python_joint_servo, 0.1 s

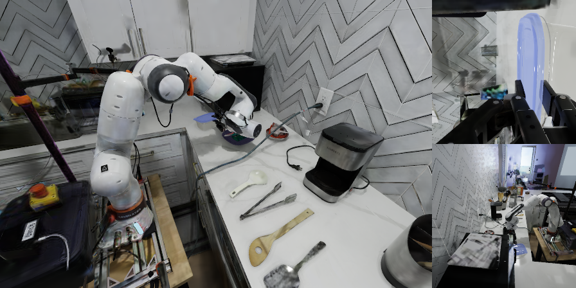R joints -3 24 10 -113 76 96 133, 533 309 91, -18 97 -19, 1 -19 -98, 24. Camera 115 -564 573, 36 74 -57, 89 -45 -2
arm.servo_j([-0.057, 0.414, 0.168, -1.977, 1.331, 1.684, 2.329])
arm.gripper.move(0.024)

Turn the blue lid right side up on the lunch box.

arm.servo_j([-0.015, 0.380, 0.155, -1.985, 1.255, 1.792, 2.351])
arm.gripper.move(0.036)
